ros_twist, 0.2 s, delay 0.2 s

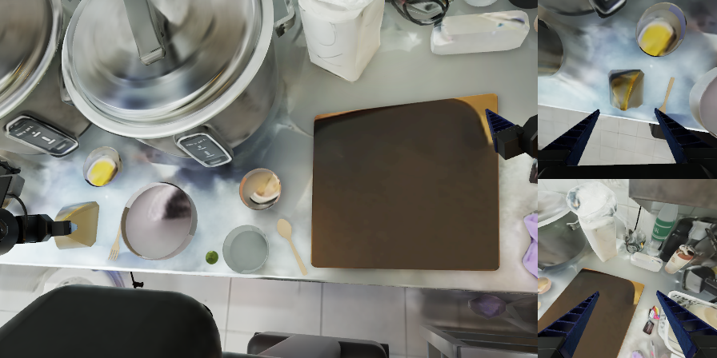R 441 -414 267, 75 31 -58, 39 -92 1, 103. L 255 481 108, 24 16 -96, 12 -98 -13, 103. Camera 158 -197 851, 26 24 -93, 6 -97 -23

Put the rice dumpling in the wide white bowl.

right_twist: {linear: {x: 0.000, y: 0.000, z: 0.000}, angular: {x: 0.00, y: 0.00, z: 0.00}}
right_gripper: {position: 0.103}
left_twist: {linear: {x: 0.012, y: 0.009, z: -0.056}, angular: {x: -0.01, y: 0.00, z: -0.04}}
left_gripper: {position: 0.103}
